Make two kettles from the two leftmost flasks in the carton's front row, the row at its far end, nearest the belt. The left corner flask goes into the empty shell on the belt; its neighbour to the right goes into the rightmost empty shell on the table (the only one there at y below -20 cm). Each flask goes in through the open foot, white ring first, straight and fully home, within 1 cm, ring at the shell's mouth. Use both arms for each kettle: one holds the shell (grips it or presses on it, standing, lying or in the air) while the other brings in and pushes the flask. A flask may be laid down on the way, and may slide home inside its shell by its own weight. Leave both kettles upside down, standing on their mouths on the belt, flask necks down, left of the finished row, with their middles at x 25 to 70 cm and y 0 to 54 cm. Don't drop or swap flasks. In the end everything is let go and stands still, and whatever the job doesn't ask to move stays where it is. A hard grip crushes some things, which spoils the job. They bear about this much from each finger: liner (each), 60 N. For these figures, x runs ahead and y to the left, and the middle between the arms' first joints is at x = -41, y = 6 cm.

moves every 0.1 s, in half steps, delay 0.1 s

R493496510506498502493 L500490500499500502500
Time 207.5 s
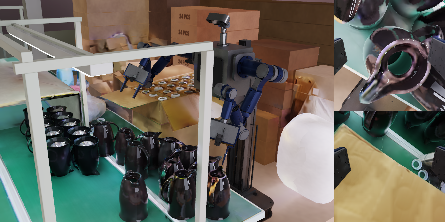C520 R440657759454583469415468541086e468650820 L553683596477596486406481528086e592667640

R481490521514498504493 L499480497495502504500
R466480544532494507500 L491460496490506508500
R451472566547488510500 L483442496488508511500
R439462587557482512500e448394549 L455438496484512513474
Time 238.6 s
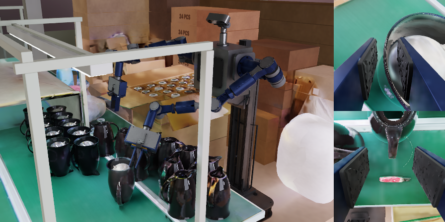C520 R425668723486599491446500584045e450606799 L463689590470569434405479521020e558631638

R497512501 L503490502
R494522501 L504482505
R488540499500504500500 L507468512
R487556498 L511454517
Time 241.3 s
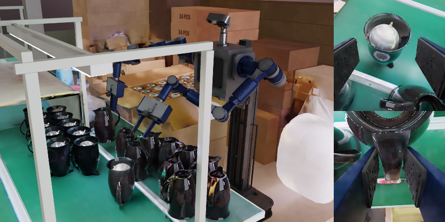C520 R423664726486599491447500585025e450606800 L469658622446568451428492569059e565641632

R518394527496498499490e497470512 L504466606492558490500
R523398530 L505466604492560490500
R528400533497496501490 L505470607491562492500e499504512
R533400534496494499490 L503472608493562493500e496504521
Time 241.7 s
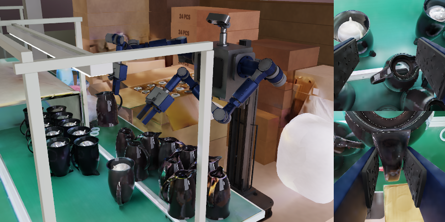C520 R428641733486598489445502584025e449598803 L470650645433569474466502594059e566642633

R546412514490492501490 L503476608494560494500
R557428490489488502490 L504476599492556497500
R565460457486484503490e499504476 L503472603492558502500
R569486426483482503490e501524460 L503470608492562504500e493500522
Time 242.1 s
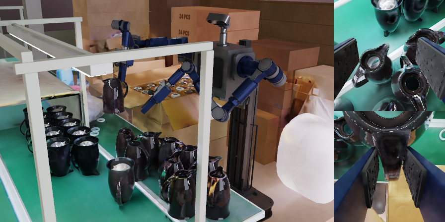C520 R439625731486597479439508579025e449593803 L471645668429571502511509599059e564641636

R565510414483482503490 L504472609493560507500e492502530
R561528409483482503490 L504472613494560508500
R551530414486484503490 L504472602493556507500
R546534420487484501490 L506472595494552508500
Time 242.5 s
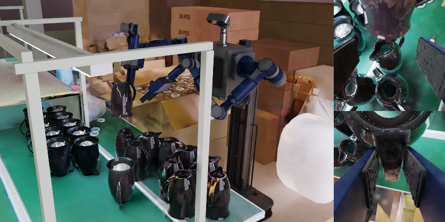C520 R452631712488594467429515569025e450599795 L472639691433568529553517583059e562639639

R531526443492490502490 L503480567496536507500e490492529
R519516465494494501490e507524476 L502488540498520503500e493500532
R508506484e503518488 L501496520500508500500
R502500497 L499498504
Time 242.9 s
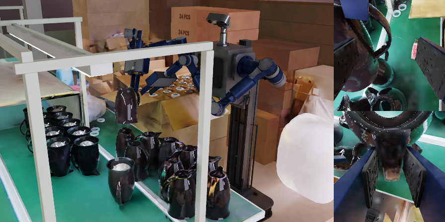C520 R456635704490592462425518564025e451604790 L472636701437566540567521571059e560637642

hold
hold
hold
L494508506502498501470
L489516509502496501470
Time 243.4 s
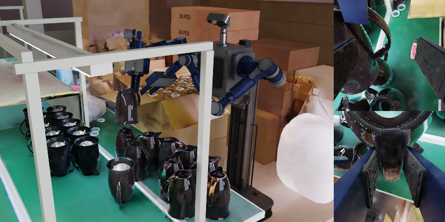C520 R456635704490592462425518564025e451604789 L471636701437566540566520572040e560638643

L478528514500494500490
L471538522499494502500
L468540522501496503500e509524544
L467540521502496501500e507520550
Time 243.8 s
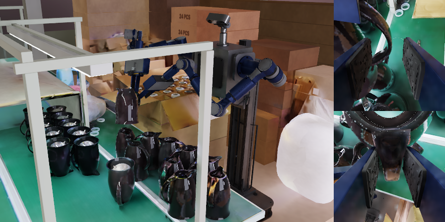C520 R456634704490592462425518564025e451604789 L466644706434566538564521574031e561640647

L472530520
L478520514
L483516511
L486514507e503504528
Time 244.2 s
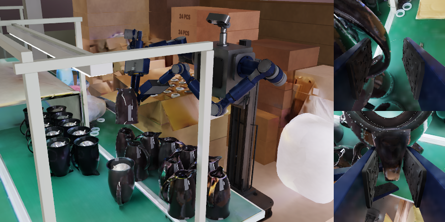C520 R456634704490592462425518564025e451604789 L461649709434565537563520575031e562642653

L492508504500500500469e502504526
L499502504501500498469
L502500501500500500490
L500500500500500500490
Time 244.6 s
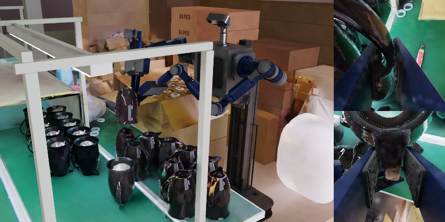C520 R456634704490592462425518564025e451604789 L459650709434565537562520576010e562643656

L500502500498502499490
hold
hold
hold
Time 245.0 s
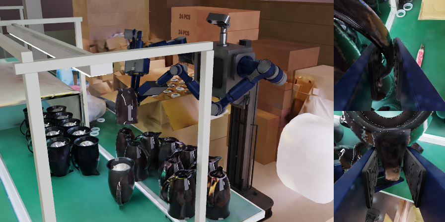C520 R456634704490592462425518564025e451604789 L459650709434565537562520576010e562642656

hold
R500500500500500500516
R500500500500500500516
R500500500500500500508
Le505506518
R503488507 Le506508521
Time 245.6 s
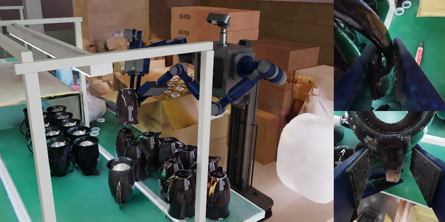C520 R456634703489592461425518564040e451604789 L460651709435566537563521574010e562642656

R504476512
R506456521 L499500497
R507442529499498502500 L501498496502498501491
R503468545492486509500 L515488481512498503491
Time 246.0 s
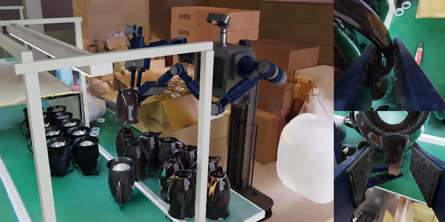C520 R458625707489591461424518563040e450602794 L460650709434566537563520575010e564645657

R500496558487476516500 L528480466523498506491
R498520590485462519500 L546472442537496510491e561572488
R498532611482452524500 L562464429547494512491e580584491
R500540625488452521500e535548696 L571464420553490514491
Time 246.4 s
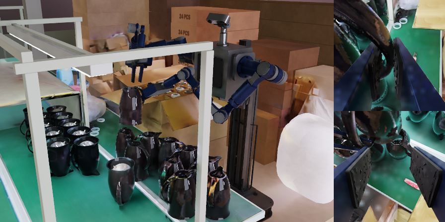C520 R458627724490584446407512536040e452605818 L469643698429549551560504580010e575656655

R507540630494454516500e561518697 L573464419557488516491
R513538629503458507540 L574470417558486515490
R516538631511460502540 L576470419558486515490
R519536626513464499517 L578478420559482516490
